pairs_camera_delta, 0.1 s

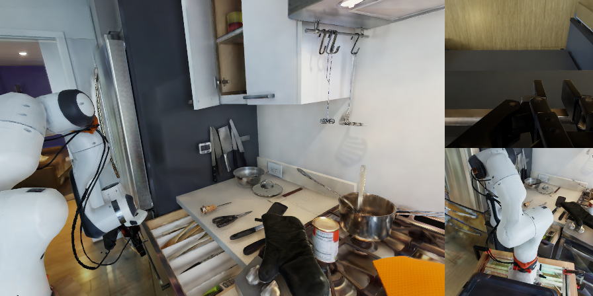R -359 463 973, 24 91 33, -53 -16 83, 23. Camera 566, -9 -97 -24

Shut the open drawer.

position x=+44 y=-10 z=+26 rotation rx=+1.4 ry=+0.0 rz=-2.4 grip=-1
